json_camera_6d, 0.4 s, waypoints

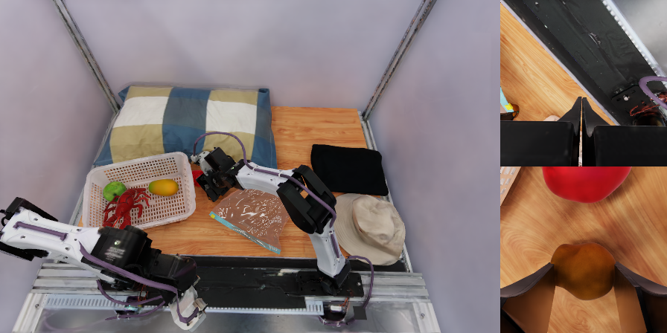R -129 91 986, -51 20 83, 61 -60 52, 56. L -159 280 670, 35 59 73, -68 69 -23, 0. Camera 919, 2 -54 -84
{"right": {"position": [-0.129, 0.091, 0.986], "rotation": [-0.603, -0.776, -0.187, 0.610, -0.599, 0.519], "gripper": 0.056}, "left": {"position": [-0.159, 0.280, 0.670], "rotation": [0.640, 0.414, -0.647, -0.683, 0.693, -0.232], "gripper": 0.000}}

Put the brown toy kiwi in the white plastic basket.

{"right": {"position": [-0.129, 0.102, 1.000], "rotation": [-0.623, -0.766, -0.161, 0.607, -0.603, 0.518], "gripper": 0.014}, "left": {"position": [-0.159, 0.280, 0.670], "rotation": [0.637, 0.413, -0.651, -0.684, 0.693, -0.230], "gripper": 0.000}}
